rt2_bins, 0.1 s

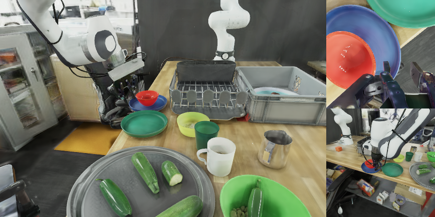R 642 343 67, 24 -2 -97, -97 6 -24, 36. Camera 291 -353 408, 54 70 -46, 77 -63 -5

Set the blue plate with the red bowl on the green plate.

0 129 128 120 129 129 127 150
